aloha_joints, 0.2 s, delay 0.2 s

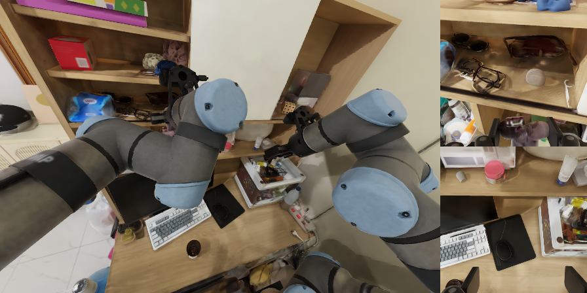R joints -72 -53 -111 -77 82 15, 376 -362 645, 50 1 -87, 1 -100 -1, 87. L joints -126 -89 -93 -41 132 -31, 511 -5 738, 84 22 -50, 25 -97 -1, 51. Camera 76 0 971, 72 -33 -61, -29 -94 15
[-2.192, -1.546, -1.615, -0.722, 2.302, -0.540, 0.59, -1.255, -0.929, -1.937, -1.342, 1.432, 0.265, 1.00]

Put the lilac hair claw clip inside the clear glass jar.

[-2.273, -1.715, -1.722, -0.562, 2.345, -0.681, 0.12, -1.255, -0.929, -1.937, -1.342, 1.432, 0.265, 1.00]
